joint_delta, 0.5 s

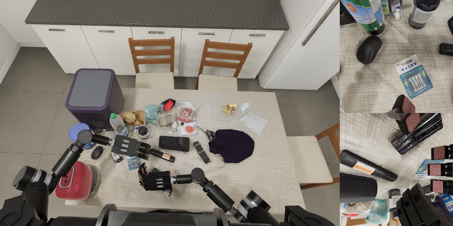R joints 122 -96 -141 -58 -76 -49 40, 310 87 61, -25 40 -88, 61 77 18, 71, tips -28 91 161, -11 161 186, -20 186 164, -16 207 136. L joints 36 61 138 73 68 73 82, 418 270 126, -71 -16 -69, -62 62 49, 115, tips -31 -93 163, 50 -213 208, 42 -241 185, 42 -259 153. Camera 79 -17 1371, 47 1 -88, 3 -100 0

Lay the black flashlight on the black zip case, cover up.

R525485501546524476492499t501500500i500500500m500500500r500500500 L508482486495482500508499t500500500i500500500m500500500r499500500
